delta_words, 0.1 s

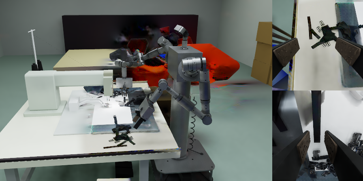R -109 808 2094, -1 100 0, -100 -1 -4, 28. L -4 711 1346, -56 83 -4, -9 -1 100, 78. Camera 839, 0 34 94, 100 0 0

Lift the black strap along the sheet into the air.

R down 4 near 1 tipaway 0 close 1 L right 0
